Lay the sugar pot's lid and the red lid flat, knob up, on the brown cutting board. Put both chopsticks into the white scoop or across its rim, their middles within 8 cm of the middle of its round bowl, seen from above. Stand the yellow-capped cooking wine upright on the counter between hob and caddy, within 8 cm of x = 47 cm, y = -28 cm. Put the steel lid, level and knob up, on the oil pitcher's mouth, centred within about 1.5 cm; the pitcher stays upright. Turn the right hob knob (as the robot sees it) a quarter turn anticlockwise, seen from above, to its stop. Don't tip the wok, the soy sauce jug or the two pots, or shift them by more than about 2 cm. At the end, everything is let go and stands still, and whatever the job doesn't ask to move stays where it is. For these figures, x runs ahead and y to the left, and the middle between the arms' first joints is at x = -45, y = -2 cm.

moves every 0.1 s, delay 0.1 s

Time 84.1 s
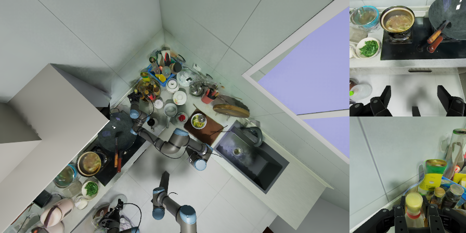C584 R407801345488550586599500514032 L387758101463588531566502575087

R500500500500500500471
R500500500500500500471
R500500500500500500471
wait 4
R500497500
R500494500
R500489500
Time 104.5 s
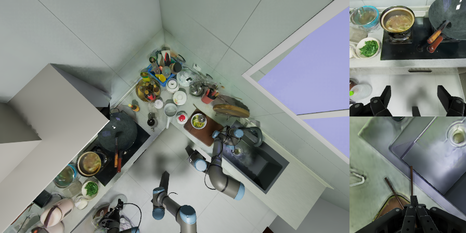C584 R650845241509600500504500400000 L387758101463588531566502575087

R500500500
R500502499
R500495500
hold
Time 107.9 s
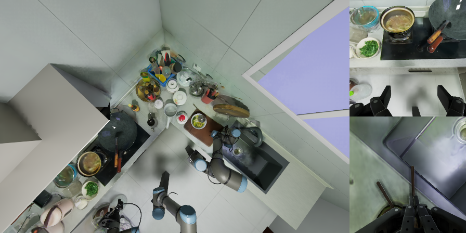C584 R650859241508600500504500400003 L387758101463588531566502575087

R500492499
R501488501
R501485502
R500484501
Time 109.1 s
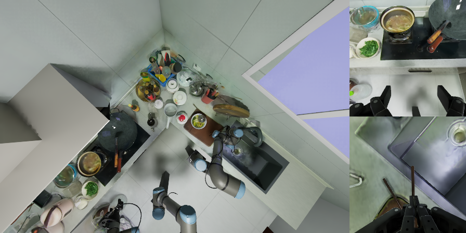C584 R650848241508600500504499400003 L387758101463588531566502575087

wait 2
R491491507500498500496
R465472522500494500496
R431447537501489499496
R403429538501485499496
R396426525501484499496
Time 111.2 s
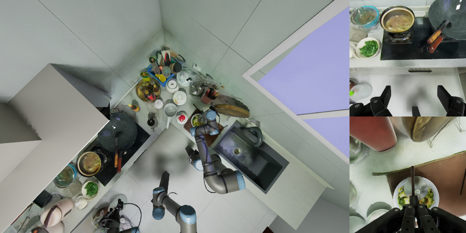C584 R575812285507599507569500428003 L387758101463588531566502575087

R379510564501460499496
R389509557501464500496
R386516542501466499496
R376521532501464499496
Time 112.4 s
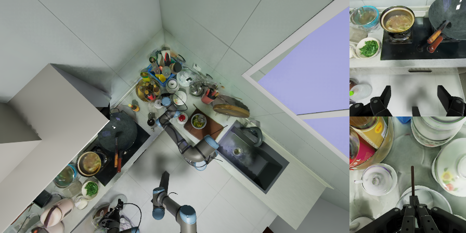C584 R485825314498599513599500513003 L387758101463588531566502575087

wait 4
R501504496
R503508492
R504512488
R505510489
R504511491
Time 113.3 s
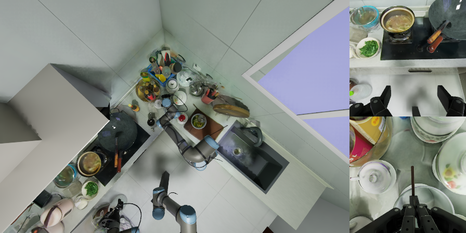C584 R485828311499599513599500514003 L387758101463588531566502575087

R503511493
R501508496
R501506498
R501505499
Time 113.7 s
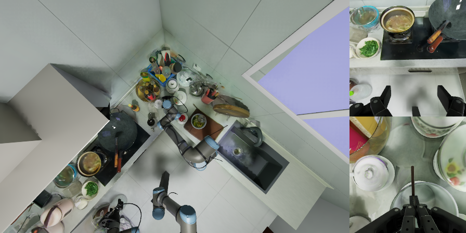C584 R486832309498599513599500514003 L387758101463588531566502575087

R501507499
R501508499
R501505500
R501503499
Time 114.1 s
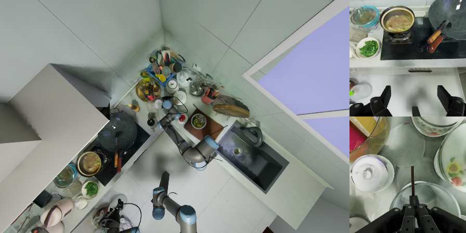C584 R486834309498599513599500513003 L387758101463588531566502575087

R501501499500500500514
R501501499500500500514
R501501500500500500514
R500500500500500500505
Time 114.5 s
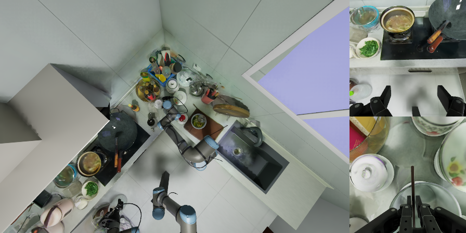C584 R486834309498599513599500514015 L387758101463588531566502575087

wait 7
R500496500
R500492500
R500488500
R500486501
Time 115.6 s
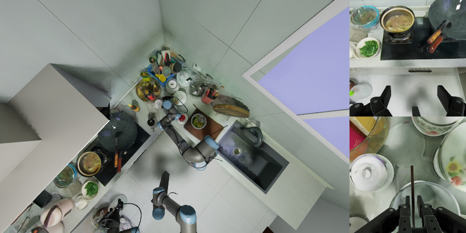C584 R486833309499599513599500514017 L387758101463588531566502575087

R500486501500500500513
R500485501500500500513
R500485500500500500524
R500485500501500500513
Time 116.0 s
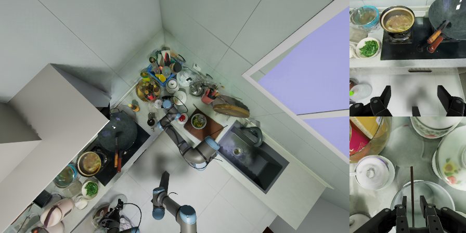C584 R486829309499599513599499514030 L387758101463588531566502575087

R500490501501500500511
R499494501
R499497501
hold
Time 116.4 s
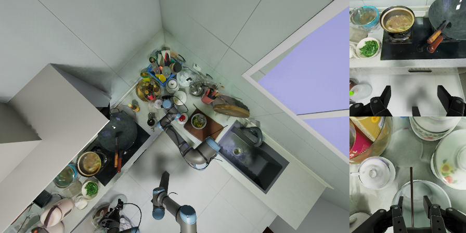C584 R486826309499599514599499514042 L387758101463588531566502575087

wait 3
R497499501500497501500
R490500503501491502500
R479501506502483503500
R469502509504476503500
R462502510506471504500
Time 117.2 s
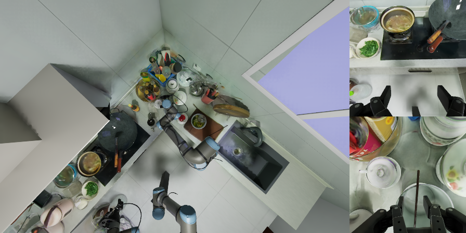C584 R482825310494599515596501527042 L387758101463588531566502575087

R460502510507468504500
R461502509507468504500
R464501507507471503500
R471501505506477503500
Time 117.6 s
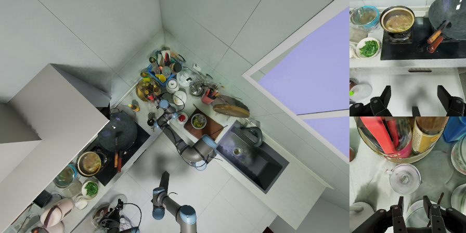C584 R468825314483597519579502562042 L387758101463588531566502575087

R481502503505485502500
R491502502502494501500
R497502500
R500503499
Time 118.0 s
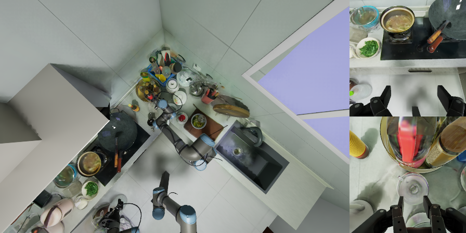C584 R461825315477595521567500574042 L387758101463588531566502575087

R500503500
R500503500
R500502500
hold
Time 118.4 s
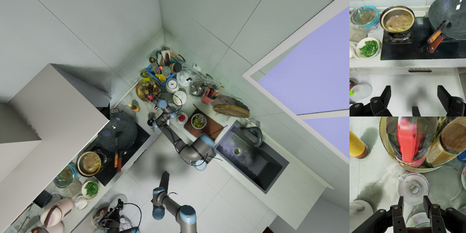C584 R461825315477595521567500574042 L387758101463588531566502575087

hold
R498505503
R497510506
R495513508
R496512508
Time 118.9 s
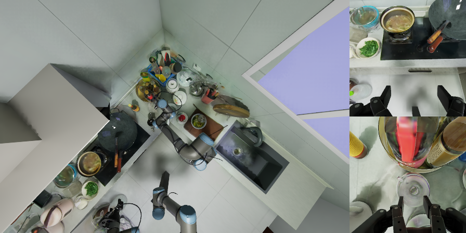C584 R460828316478595520567500574042 L387758101463588531566502575087

R495513508
R496513507
R496514506
R496514505
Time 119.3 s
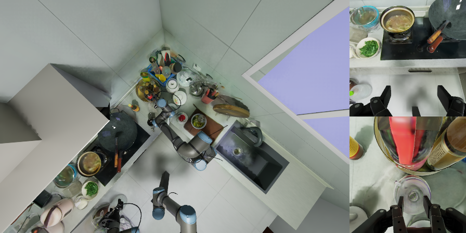C584 R459833318478595521567500574042 L387758101463588531566502575087

R496511505
R497508503
R498505502
R499505502
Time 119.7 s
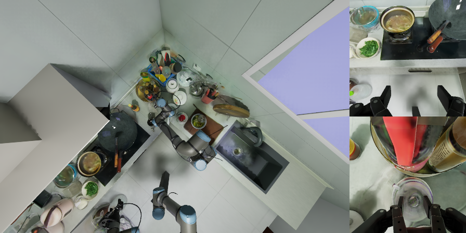C584 R458836320477595521567500574042 L387758101463588531566502575087

R500504501
hold
R500500500500500500460
R500500500500500500460
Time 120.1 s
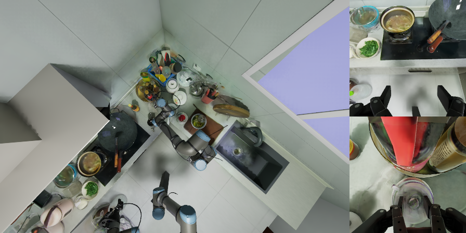C584 R457838320477595521567500574041 L387758101463588531566502575087

R500500500500500500460
R500500500500500500473
R500500500500500500480
R500500500500500500480
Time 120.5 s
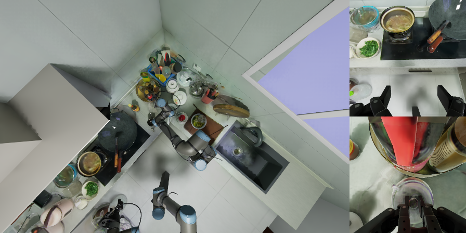C584 R457838320477595521567500574020 L387758101463588531566502575087

R500500500500500500480
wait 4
R500497500
R500495500
R500491500
R500487501
R499483501
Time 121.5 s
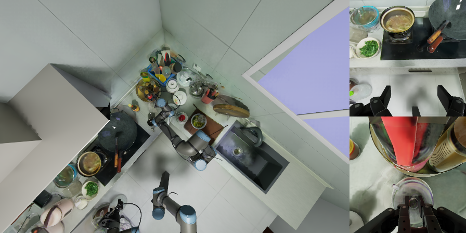C584 R458837320478595520567500574020 L387758101463588531566502575087

R500483501
R499482500
R500482500
R499482500
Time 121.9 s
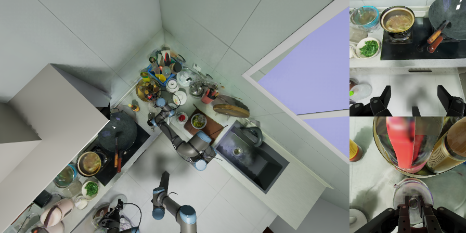C584 R458832320478595520567500574020 L387758101463588531566502575087

R499482500
R499488501
R499492500
R500497500
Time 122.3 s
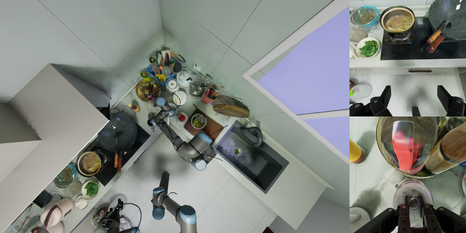C584 R458827320478595520567500574020 L387758101463588531566502575087

R500497500
R500498500
R500498500
R500498500
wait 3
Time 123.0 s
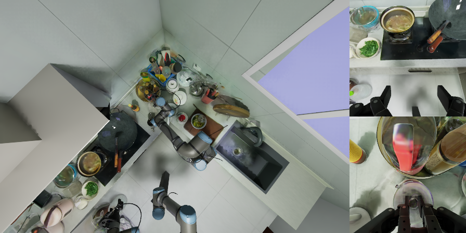C584 R458826320477595521567500574020 L387758101463588531566502575087

hold
R505498500
R521493498
R546486495500502500490
R571481490500503500490
R591477484500504500490
R606477474500504500490
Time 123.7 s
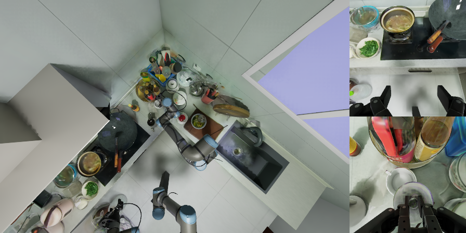C584 R476821318478595521569500572020 L387758101463588531566502575087

R618478462500505500490
R623484448500506500490
R624491436500506500490
R620500424500507500490
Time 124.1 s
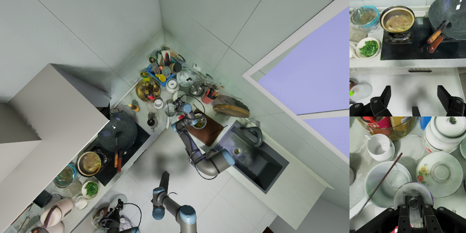C584 R518814303480595522574500568020 L387758101463588531566502575087

R612509416500507500490
R601518410500507500490
R587525409500506500490
R573531411500505500490
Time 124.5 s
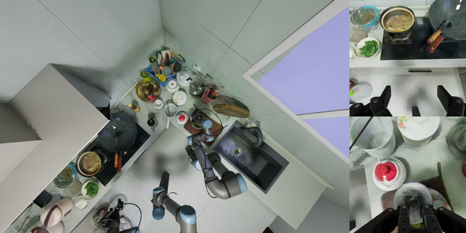C584 R558818272482595524579500561020 L387758101463588531566502575087

R559534418500505500490
R546535427500504500490
R533531441500504500490
R522526456
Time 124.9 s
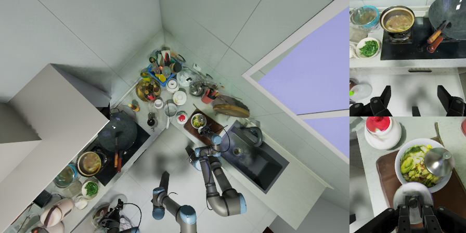C584 R579830243483595525583500556020 L387758101463588531566502575087

R513517473
R505508488
R501502497
hold
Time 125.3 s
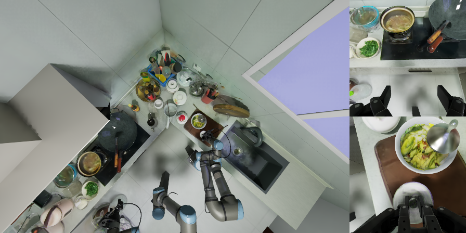C584 R584835234483595525584500555020 L387758101463588531566502575087

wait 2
R500506500
R500512500
R500516500
R500516500
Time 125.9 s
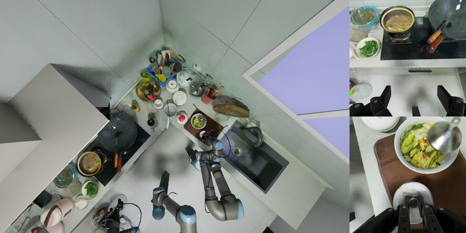C584 R584838234483595525584500555020 L387758101463588531566502575087

R500515500
R500516500
R500516500
R500516500
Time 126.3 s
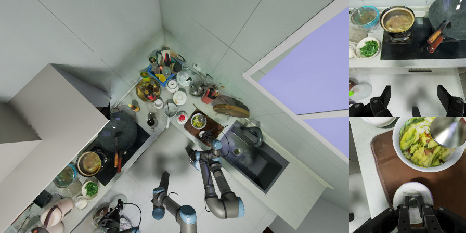C584 R584843234483595525584500555020 L387758101463588531566502575087

R500515500
R500516500
R500516500
R500516500
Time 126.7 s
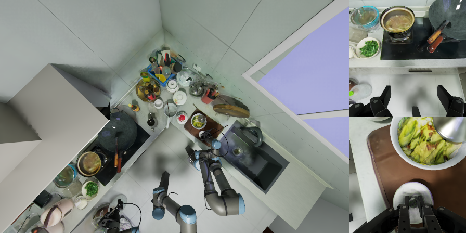C584 R584849234483595525584500555020 L387758101463588531566502575087

R500509500
R500507500
R500505500
R500507500
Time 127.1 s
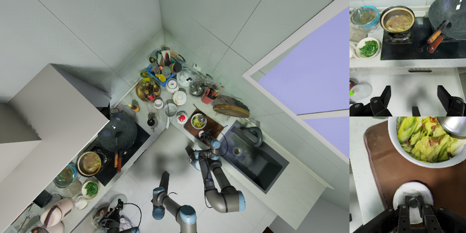C584 R584852234483595525584500555020 L387758101463588531566502575087

R500506500
R500504500
hold
R500500500500501500522
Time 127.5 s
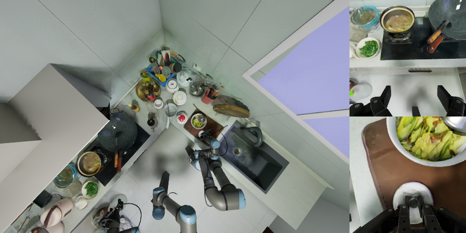C584 R584854234483595525584500555020 L387758101463588531566502575087

R500500500500501500522
R500500500500501500522
R500500501501500500515
hold
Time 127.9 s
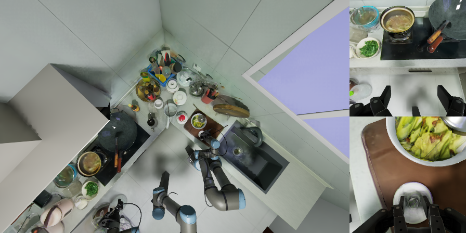C584 R584854234483595526584500554040 L387758101463588531566502575087

hold
hold
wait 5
R500495500
R500491500
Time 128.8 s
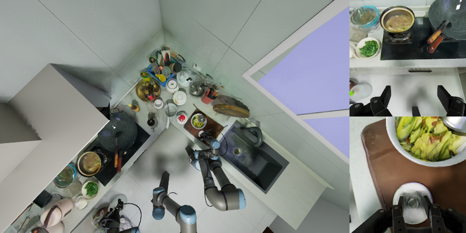C584 R584854234483595526584500554041 L387758101463588531566502575087

R500487500
R500487500
R500486501
R500485501
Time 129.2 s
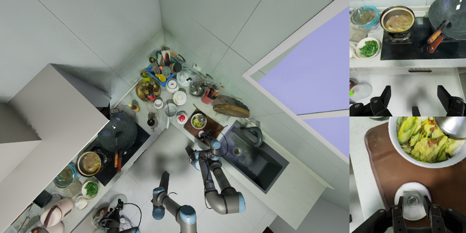C584 R584850233483595526584500554041 L387758101463588531566502575087

R500484501
R500484500
R500490501
R500495501
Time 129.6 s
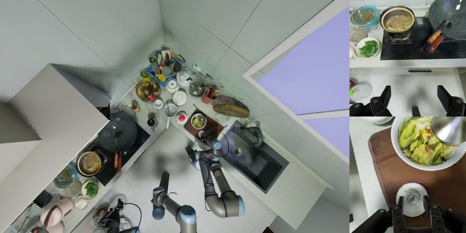C584 R584845233483595526584500554041 L387758101463588531566502575087

hold
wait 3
R502499500499501500500
R505499501498506500500
R510499503497512501500
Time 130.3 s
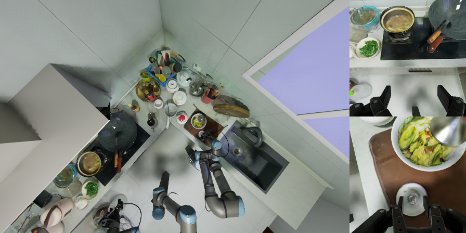C584 R584844234484595526585500553041 L387758101463588531566502575087

R515498505496519501500
R520498506495524502500
R524497507493529501500
R528498507493533502500
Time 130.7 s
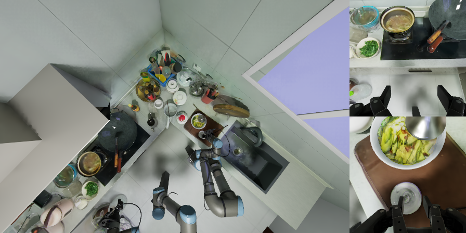C584 R590843236488596524595504531041 L387758101463588531566502575087

R531497507493536501500
R533497506493538502500
R534497505493540501500
R535498504493540501500
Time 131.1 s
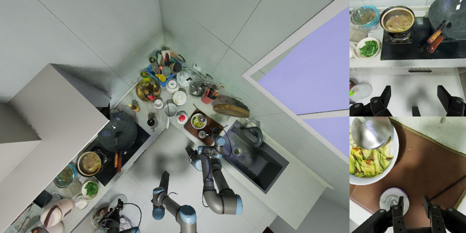C584 R601842238496598519599506486041 L387758101463588531566502575087

R536498502494540500500
R535498501494538500500
R533499500495536500500
R530499499496532500500
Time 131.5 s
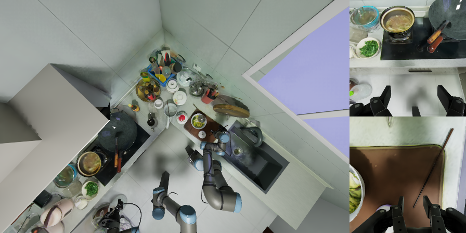C584 R613841239503599511580504440041 L387758101463588531566502575087

R526500499497528500500
R522500498497523499500
R516500498498518499500
R511500498499511499500
